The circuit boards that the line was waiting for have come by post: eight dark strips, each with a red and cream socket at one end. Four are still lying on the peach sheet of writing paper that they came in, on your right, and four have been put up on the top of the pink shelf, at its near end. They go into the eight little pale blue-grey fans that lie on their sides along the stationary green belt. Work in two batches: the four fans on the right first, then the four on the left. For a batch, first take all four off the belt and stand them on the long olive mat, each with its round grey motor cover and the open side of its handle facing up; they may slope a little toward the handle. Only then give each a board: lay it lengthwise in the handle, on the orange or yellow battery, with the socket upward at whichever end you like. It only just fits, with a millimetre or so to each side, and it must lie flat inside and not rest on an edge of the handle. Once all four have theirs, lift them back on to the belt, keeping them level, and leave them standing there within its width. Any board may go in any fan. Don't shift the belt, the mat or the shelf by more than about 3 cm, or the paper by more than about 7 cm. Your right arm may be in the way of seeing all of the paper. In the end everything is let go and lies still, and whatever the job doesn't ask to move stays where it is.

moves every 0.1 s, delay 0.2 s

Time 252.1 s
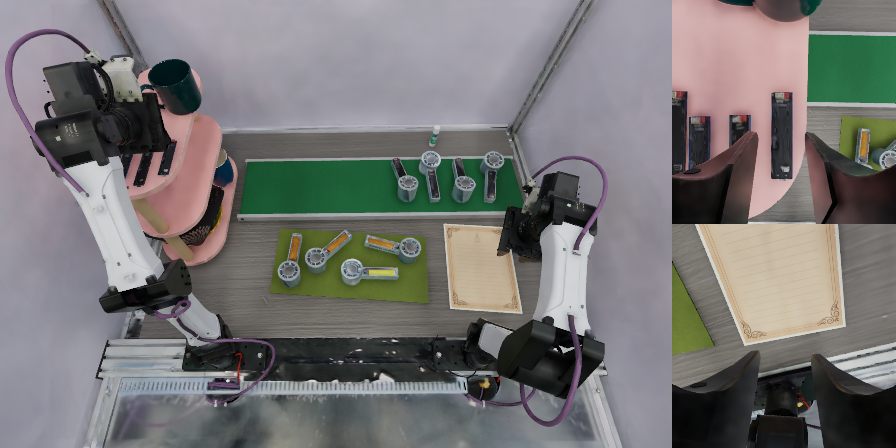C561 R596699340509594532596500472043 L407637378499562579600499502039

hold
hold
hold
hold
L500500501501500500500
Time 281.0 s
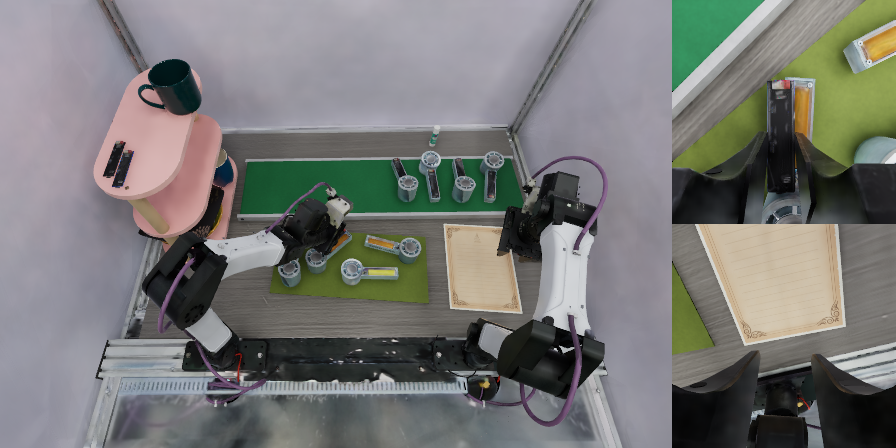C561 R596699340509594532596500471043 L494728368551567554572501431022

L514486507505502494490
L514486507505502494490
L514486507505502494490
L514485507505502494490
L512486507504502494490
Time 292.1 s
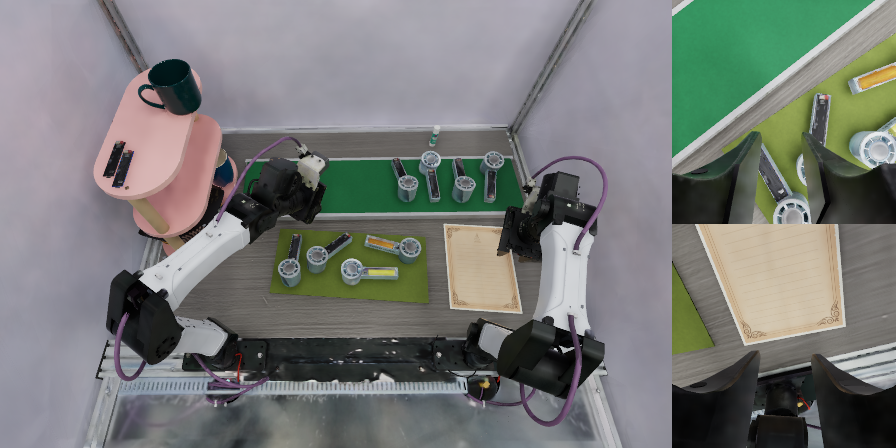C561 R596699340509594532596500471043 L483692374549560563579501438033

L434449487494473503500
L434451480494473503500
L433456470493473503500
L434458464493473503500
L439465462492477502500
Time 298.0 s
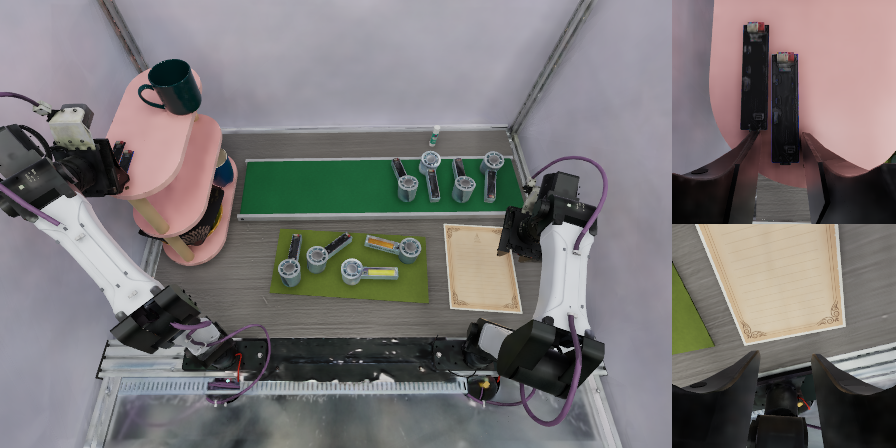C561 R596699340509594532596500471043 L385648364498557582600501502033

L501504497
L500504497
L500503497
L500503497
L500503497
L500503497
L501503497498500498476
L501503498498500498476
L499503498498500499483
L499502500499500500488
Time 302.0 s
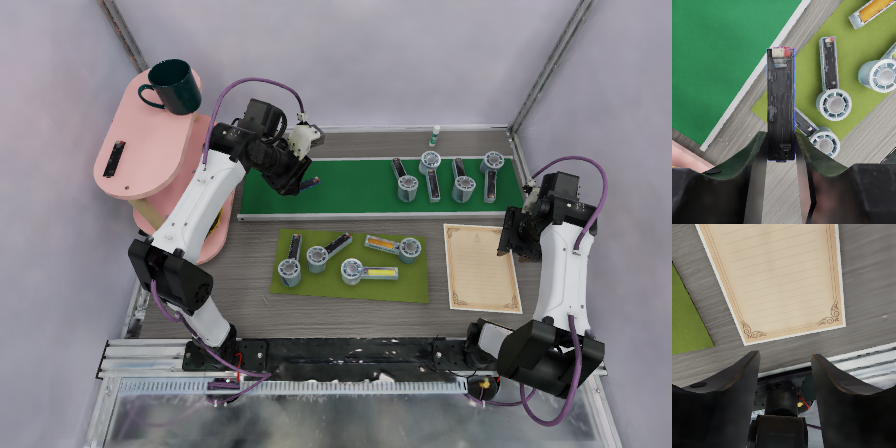C561 R596699340509594532596500471043 L472679376547582533560498420022

L586530503513548474490
L585529499513547471490
L577530495512541471490
L570529493511536471490
L558523494511528474490
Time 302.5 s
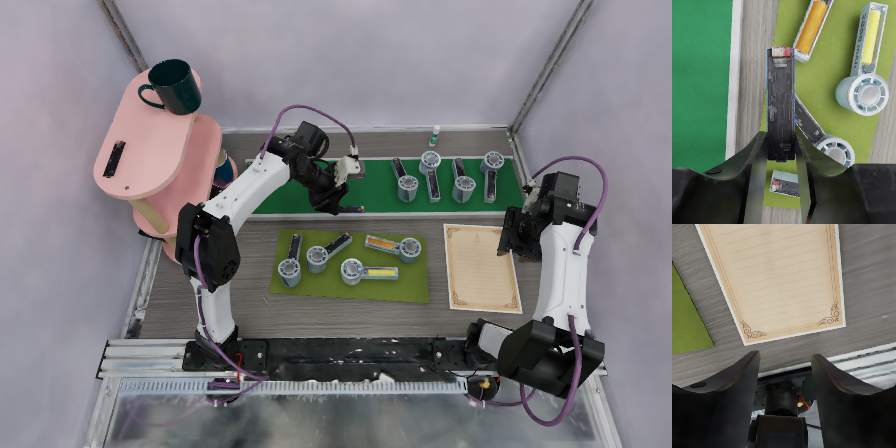C561 R596699340509594532596500471043 L500704374567574495505489401022

L550517497510521476490
L540508500510514480490
L533503502509509482490
L529498504508506484490
L528496504507505485490
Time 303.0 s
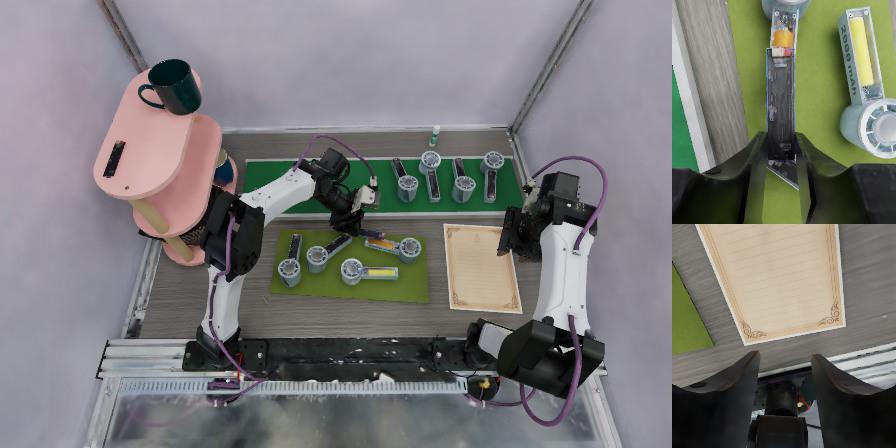C561 R596699340509594532596500471043 L512722368572566477477491403022

L527494504506504485490
L525494502505504486490
L522491502504503487490
L521488503503503487490
L520485505503502487490
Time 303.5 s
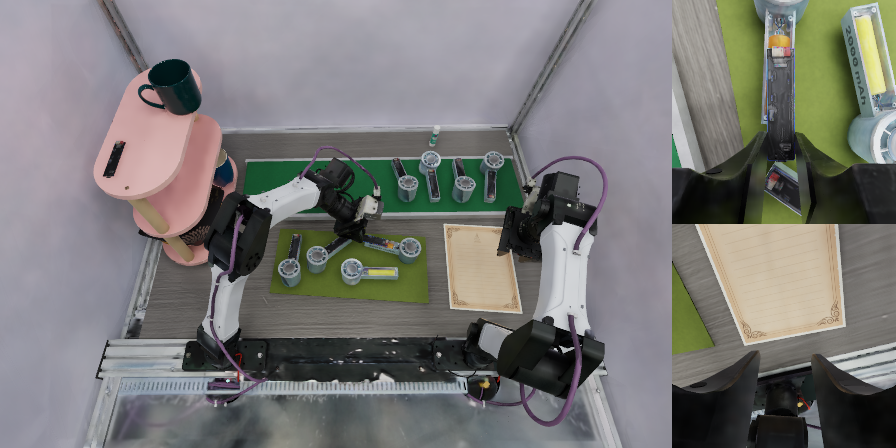C561 R596699340509594532596500471043 L515727366573565476474494404022

L519484505503502487490
L519484504502502488490
L518483504502502488490
L518483504502502488490
L517483504502502489490
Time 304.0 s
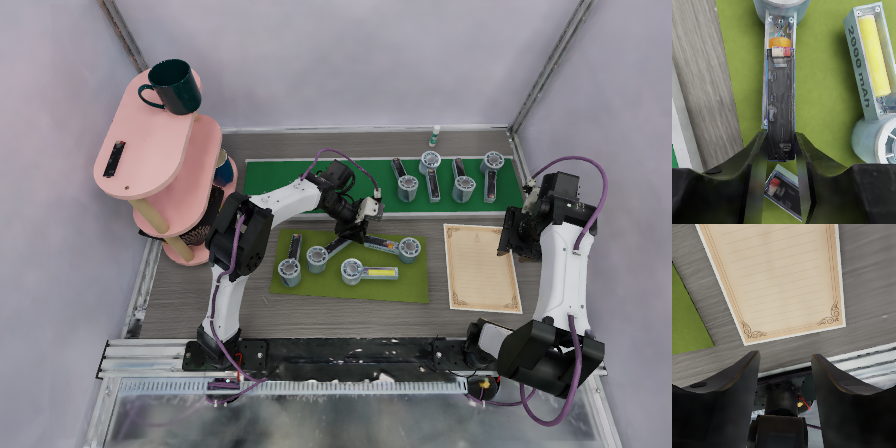C561 R596699340509594532596500471043 L515728366573564477474494404022

L515486504503502490490
L511488503503502493490
L507491503503501495490
L503494502502501497490
L501496502
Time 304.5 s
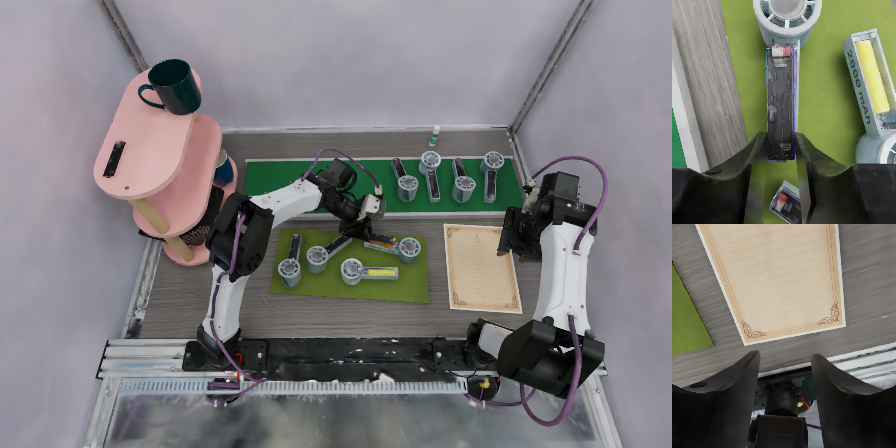C561 R596699340509594532596500471043 L519725367578558476472497404022

L499498501
L498499501
L498499501
L498499501
L498499500
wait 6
L499498500
L499498500
hold
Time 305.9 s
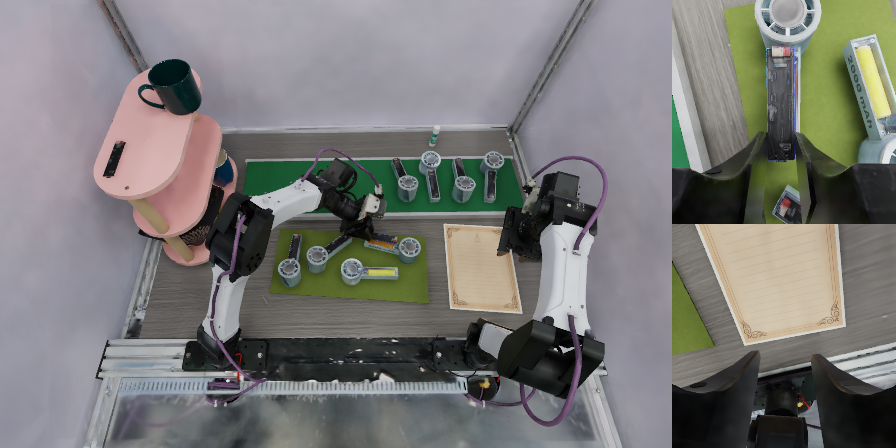C561 R596699340509594532596500471043 L520725367579556476471499404022

hold
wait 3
L499504500500499503490
L498506500501499505490
L498508499501500507490
L500508499502500508490
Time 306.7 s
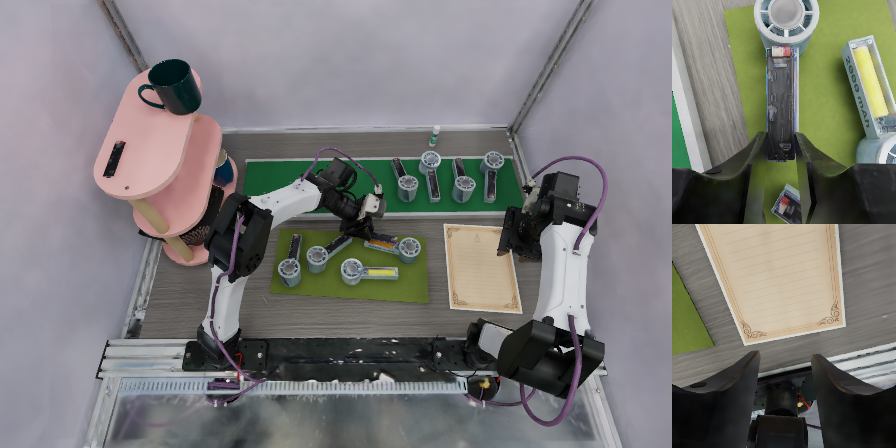C561 R596699340509594532596500471043 L520724367579557476472499404022

L504506500503501507490
L508504502504501504490
L509503504503501502490
L508505505
L507505505
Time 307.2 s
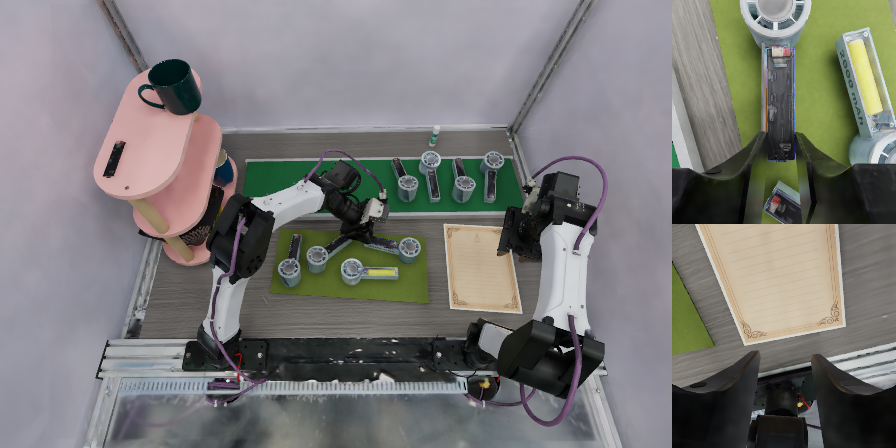C561 R596699340509594532596500471043 L520726364575562476470498404022

L507506505
L506507505
L505507505
L505507506
L505507506
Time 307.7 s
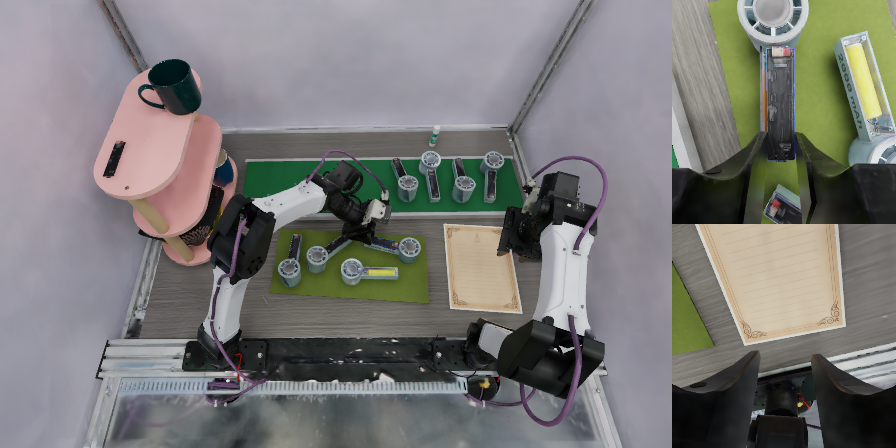C561 R596699340509594532596500471043 L521725364574562475470499405022

L505507506
L505506506
L503506505
L502505503
L501501502
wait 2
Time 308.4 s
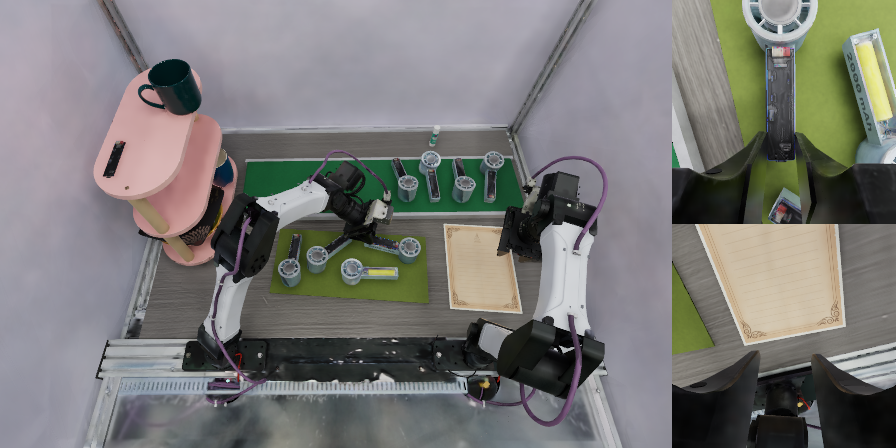C561 R596699340509594532596500471043 L521727365574563476470499405022

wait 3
L501500499
L502500498
L501500498
L501500498
hold
hold
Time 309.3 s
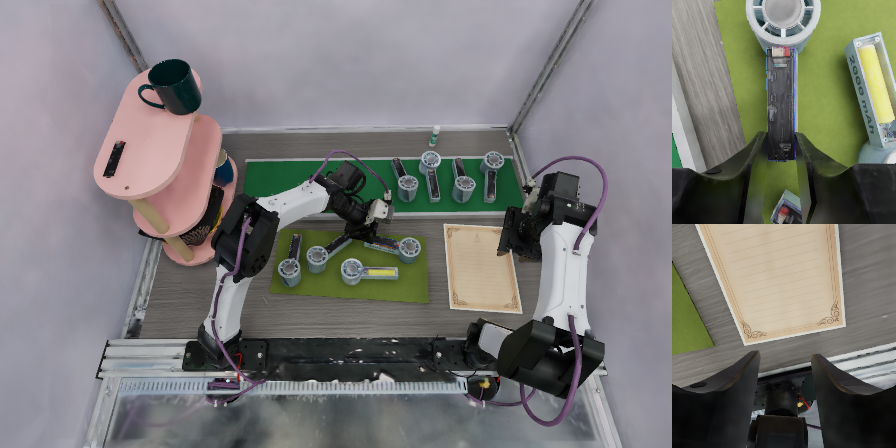C561 R596699340509594532596500471043 L522727365574563477470499405022

hold
hold
hold
hold
hold
L499500498500501501490
L499500498
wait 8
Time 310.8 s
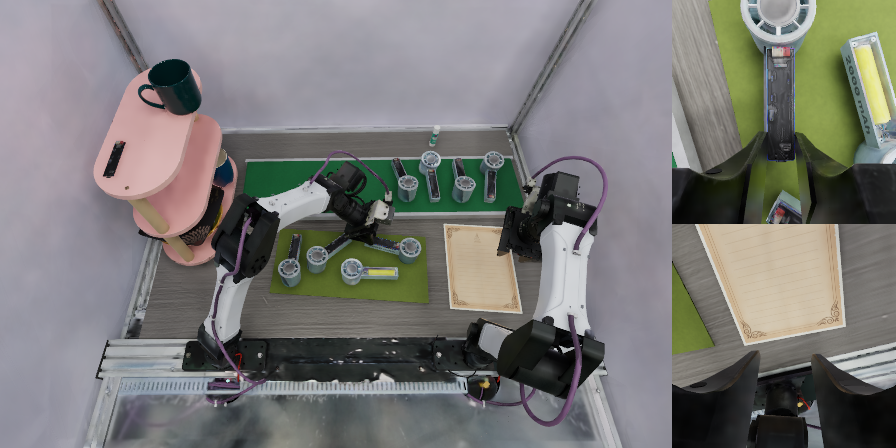C561 R596699340509594532596500471043 L522727364573564476470498405022

hold
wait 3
L501500501
hold
hold
hold
